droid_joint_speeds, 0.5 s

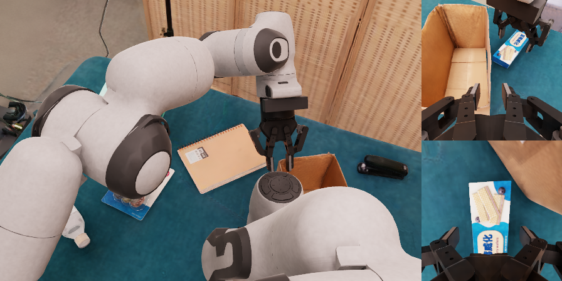R joints 23 9 3 -151 -2 160 -14, 383 -64 57, 0 0 -100, -6 -100 0, 85. L joints -11 50 -5 -66 -25 85 92, 582 -24 156, -58 -35 -74, -53 84 2, 32. Camera -1 -119 1001, 55 25 -80, 42 -91 0

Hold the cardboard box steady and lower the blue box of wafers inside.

[0.00, 0.00, 0.00, 0.00, 0.00, 0.00, 0.00, 0.00, 0.00, 0.00, 0.00, -0.01, 0.00, 0.01, 0.01, 0.63]
